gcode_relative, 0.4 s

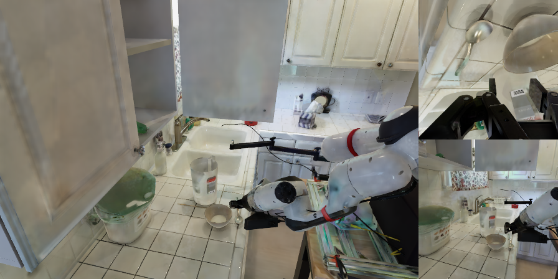R 423 65 118, 47 -54 -70, 85 48 20, 45. Camera 375 924 856, 17 -88 -44, -98 -19 0

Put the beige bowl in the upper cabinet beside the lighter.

G91 G1 X-6.8 Y-1.8 Z-13.6 A0.1 B0.2 C-0.7 S44.3
